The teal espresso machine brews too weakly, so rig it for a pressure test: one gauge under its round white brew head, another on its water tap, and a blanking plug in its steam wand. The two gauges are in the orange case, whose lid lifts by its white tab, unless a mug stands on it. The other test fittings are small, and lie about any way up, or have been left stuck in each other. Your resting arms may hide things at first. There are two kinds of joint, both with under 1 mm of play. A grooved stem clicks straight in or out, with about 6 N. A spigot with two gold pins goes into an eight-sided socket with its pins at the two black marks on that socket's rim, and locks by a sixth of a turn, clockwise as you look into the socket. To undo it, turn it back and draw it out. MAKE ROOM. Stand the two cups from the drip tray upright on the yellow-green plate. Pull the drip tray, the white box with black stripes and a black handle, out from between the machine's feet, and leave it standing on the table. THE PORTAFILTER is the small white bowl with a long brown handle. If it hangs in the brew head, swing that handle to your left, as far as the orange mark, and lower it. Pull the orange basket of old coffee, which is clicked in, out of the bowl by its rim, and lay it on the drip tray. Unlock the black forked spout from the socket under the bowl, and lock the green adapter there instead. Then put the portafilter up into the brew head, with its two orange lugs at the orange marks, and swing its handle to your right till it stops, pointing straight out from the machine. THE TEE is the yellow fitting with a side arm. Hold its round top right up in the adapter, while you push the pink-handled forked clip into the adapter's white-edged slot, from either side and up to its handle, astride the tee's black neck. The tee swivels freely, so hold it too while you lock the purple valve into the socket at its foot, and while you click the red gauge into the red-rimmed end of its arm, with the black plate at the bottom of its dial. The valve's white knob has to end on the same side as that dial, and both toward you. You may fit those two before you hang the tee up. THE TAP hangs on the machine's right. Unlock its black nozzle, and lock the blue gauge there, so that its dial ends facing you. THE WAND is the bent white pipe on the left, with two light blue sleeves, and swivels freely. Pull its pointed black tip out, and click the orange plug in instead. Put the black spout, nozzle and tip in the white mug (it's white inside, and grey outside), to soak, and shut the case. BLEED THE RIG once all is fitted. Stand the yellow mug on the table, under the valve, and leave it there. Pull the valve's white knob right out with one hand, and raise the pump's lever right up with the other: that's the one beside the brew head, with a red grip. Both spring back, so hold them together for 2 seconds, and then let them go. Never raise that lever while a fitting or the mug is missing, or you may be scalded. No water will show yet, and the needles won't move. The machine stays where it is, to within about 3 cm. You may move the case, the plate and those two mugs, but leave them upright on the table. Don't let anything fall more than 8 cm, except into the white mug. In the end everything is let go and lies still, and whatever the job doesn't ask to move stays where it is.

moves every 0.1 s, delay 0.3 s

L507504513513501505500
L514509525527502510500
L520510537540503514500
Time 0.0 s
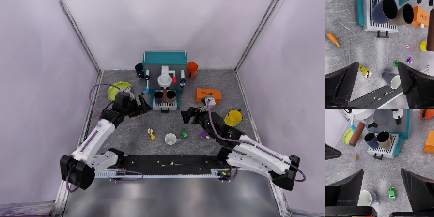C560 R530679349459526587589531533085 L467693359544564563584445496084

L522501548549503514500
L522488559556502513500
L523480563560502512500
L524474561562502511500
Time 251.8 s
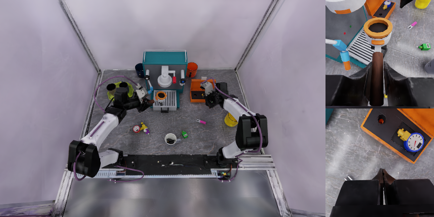C560 R565720383472580554581490558000 L477689368583533544545508411022

R456491492502484471500 L458516491498486503490
R452487501503485472500 L456515498497486501490
R451489503503486473500 L456514502496486499490
R451493504502486473500 L457510510496487496490
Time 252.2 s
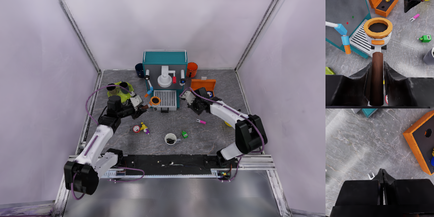C560 R545720371475587543558478579000 L467690360578534552551513415022

R450495505502486473500 L460507515496487493490
R448499510503486474500 L461503526496486490490
R448504512503486474500 L461498537496485488490
R452511515504486475500 L462490550497482486490
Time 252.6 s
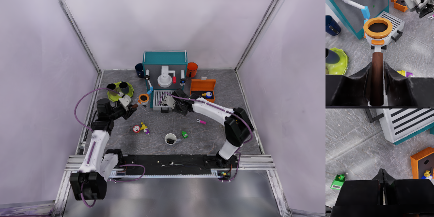C560 R520716368483592535530471591000 L450690364565533568569513428022

R455516517504486476500 L461481560499480486490
R477513517505491480500 L474476547503485490490
R497508515506496485500 L483476531506490494490
R513501514506500488500 L491483516505494497490
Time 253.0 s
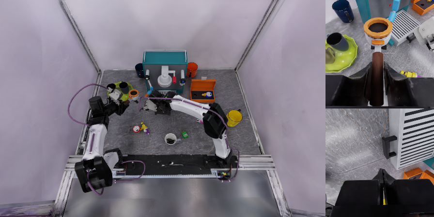C560 R500718368490595531511470595000 L439693373557533575580500439022

R514496517508501491500 L493490509503496498490
R510495519508501493500 L493493508502496499490
R508496520509501494500 L493493508502497500490
R507497518508501495500 L494494507502497500490
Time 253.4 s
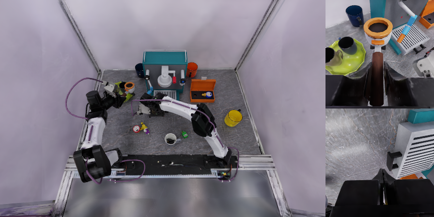C560 R494721367497596528502472596000 L436689381553529580584496446022

R506501514507501495500 L496496506
R505503510505501496500 L498500503
R503502507503501498500
R501500505
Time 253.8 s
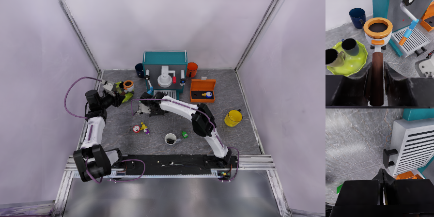C560 R495719370499595531500469595000 L434687382551527582585496448022

R499498503
R498499502
R497499501
R497499500
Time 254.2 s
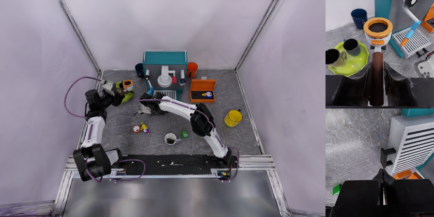C560 R497720371503594534499466594000 L434687383550527582586496449022

R498499500
hold
hold
R500507503500500501523
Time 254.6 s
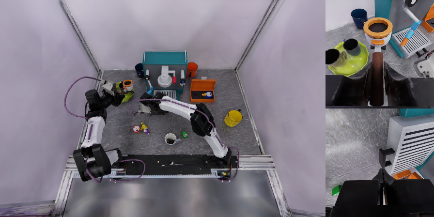C560 R496720372503594535499465594000 L434687383550527582586496449022

R501514506500501500523
R502515506500500500520
R504515503
R505514499498499498500
R504514497497499497500
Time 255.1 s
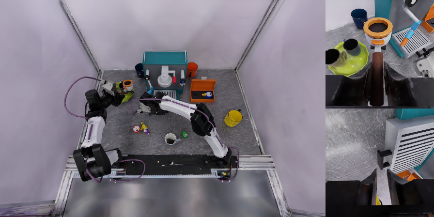C560 R495720373501593536501464593022 L434687383550527582586496449022

R505516497497499497500
R505520498497500497500
R505521499497500497500
R505522499497500497500
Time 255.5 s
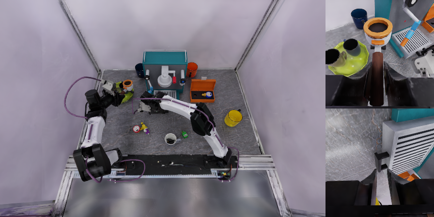C560 R495721375500593537501463593023 L434687383550527582586496449022

R506520497497499497500
R506520497497499497500
R506520497497499497500
R505519499497499498500
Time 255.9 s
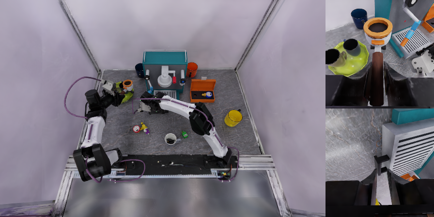C560 R495724376500593537502463593023 L434687383550527582586496449022

R505521498497499497500
R506519497497499497500
R505517495497499497500
R506514495497499497500
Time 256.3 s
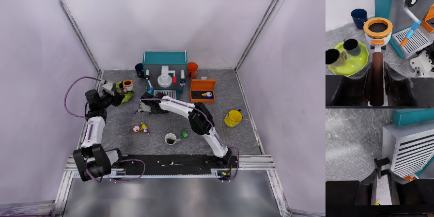C560 R495726377500593537502463593023 L434687383550527582586496449022

R506513495497499497500
R506513494497499497500
R506513494497499497500
R505511495497500498500
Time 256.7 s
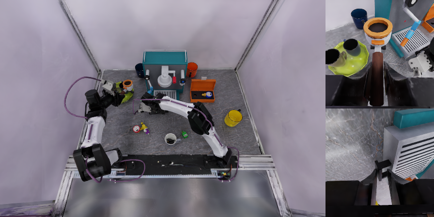C560 R495727377500593537501463593023 L434687383550527582586496449022

R503507497
R501503498
hold
hold
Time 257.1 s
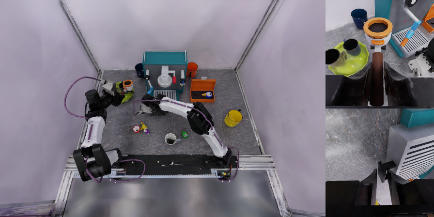C560 R496730376502593536500464593023 L434687383550527582586496449022

hold
hold
hold
hold
